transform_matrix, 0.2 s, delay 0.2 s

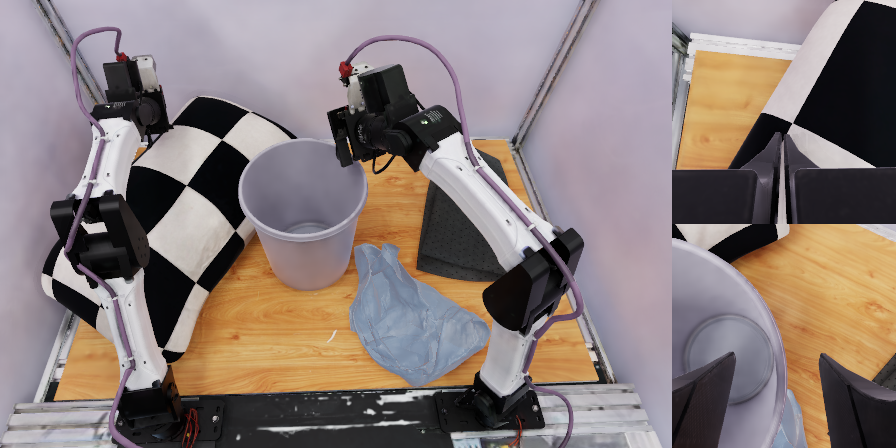R 431 -55 301, 72 35 -59, 43 -90 0, 61. L 614 382 209, 82 9 -56, 11 -99 1, 0. Camera -147 0 868, 57 -2 -82, -3 -100 1
right matrix: 0.536 0.434 0.724 0.431 0.257 -0.901 0.350 -0.055 0.804 -0.001 -0.594 0.301; gripper: 0.061
left matrix: 0.558 0.113 0.822 0.614 0.068 -0.994 0.090 0.382 0.827 0.006 -0.562 0.209; gripper: 0.000

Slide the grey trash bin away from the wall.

right matrix: 0.533 0.432 0.727 0.430 0.255 -0.902 0.349 -0.055 0.807 0.000 -0.591 0.302; gripper: 0.060
left matrix: 0.558 0.070 0.827 0.633 0.039 -0.998 0.058 0.384 0.829 0.000 -0.559 0.208
